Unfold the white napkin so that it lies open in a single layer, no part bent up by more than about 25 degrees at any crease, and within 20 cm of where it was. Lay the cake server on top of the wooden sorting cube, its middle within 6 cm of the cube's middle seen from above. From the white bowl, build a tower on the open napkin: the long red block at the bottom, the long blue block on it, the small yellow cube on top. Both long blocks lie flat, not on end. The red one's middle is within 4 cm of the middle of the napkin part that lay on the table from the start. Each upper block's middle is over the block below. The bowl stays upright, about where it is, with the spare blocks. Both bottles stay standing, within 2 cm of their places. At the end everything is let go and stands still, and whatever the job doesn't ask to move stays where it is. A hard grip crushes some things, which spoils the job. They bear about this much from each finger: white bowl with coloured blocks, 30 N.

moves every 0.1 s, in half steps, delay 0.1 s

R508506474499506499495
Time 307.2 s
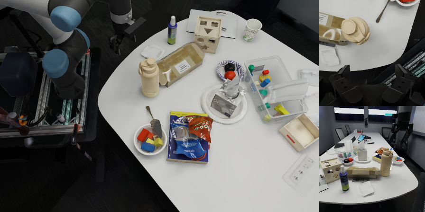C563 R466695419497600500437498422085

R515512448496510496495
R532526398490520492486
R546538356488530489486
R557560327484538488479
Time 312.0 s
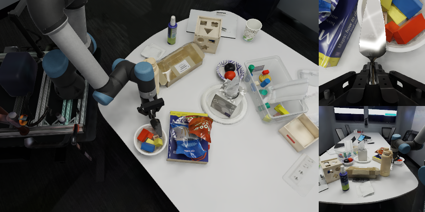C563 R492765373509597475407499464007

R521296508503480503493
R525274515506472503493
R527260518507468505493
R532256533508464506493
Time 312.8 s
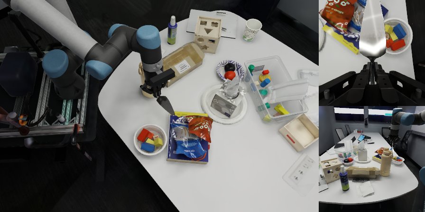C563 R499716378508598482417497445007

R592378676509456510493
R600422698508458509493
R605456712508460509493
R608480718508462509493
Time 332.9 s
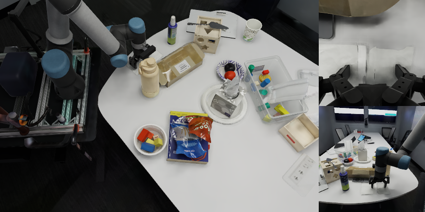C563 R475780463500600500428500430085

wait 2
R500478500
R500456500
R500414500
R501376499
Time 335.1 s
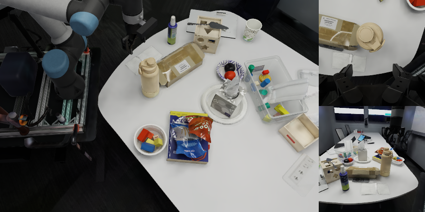C563 R477701421499600500438500421076

R509538263500490497494
R509560265500490494490
R508590277500490492500
R508616288502490487500
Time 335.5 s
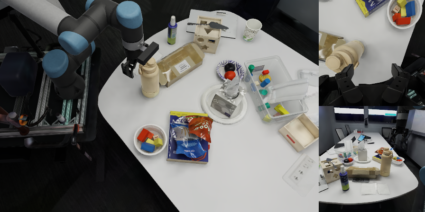C563 R479704393500600500442500419071

R507642305504490486500
R508660318502490485500
R507676332502490485500
R507686340502490485500
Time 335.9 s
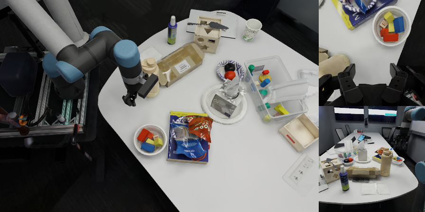C563 R480720369506600501445504416066

R507676370503492489500
R505664395503494492500
R503620432502498496500
R502580460
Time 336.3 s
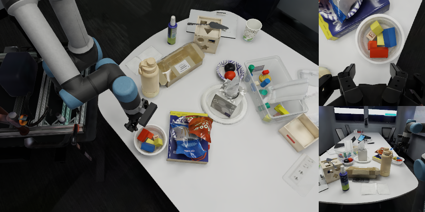C563 R481740352510599503448508415066

R501546480
R500524492
R502512496
R501506499
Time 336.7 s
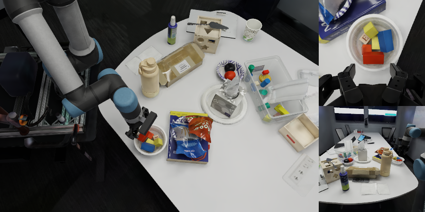C563 R481747348511599503449508415066

hold
hold
hold
hold
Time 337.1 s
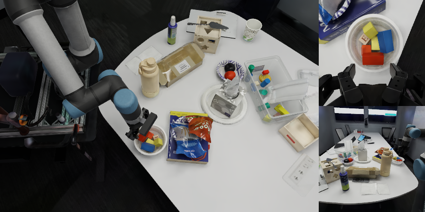C563 R481748348511599503448508415066

hold
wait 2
R503526500
R506556497497500500500
R507580499
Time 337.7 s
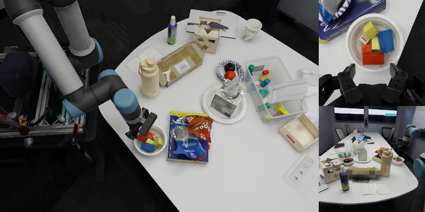C563 R481749348511599503448508415066

R508596500
R507586502
R507572502
R504556502
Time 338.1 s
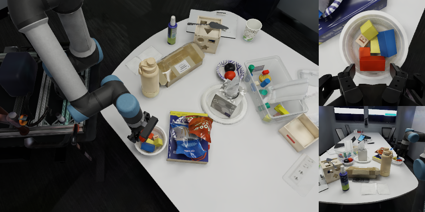C563 R482758348511599502448507415066

R504544502
R503532503
R501524501
R500518503500500500460
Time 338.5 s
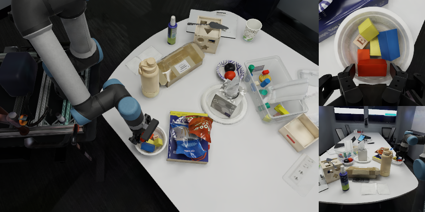C563 R482763348511599502448507415066

R500512503500500500460
R500510503500500500460
R500508503
R500506503501500501460
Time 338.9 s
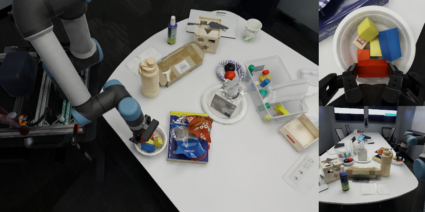C563 R483764348512599502448507415055

R500506503501500501460
R499504501501500501460
hold
hold
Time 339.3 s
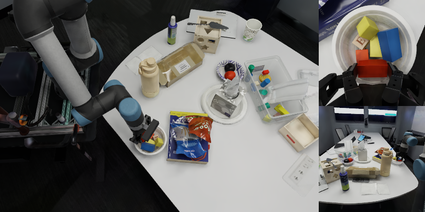C563 R483765348511599502448508415055

hold
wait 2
R500476500
R500456500
R498412507499496499490
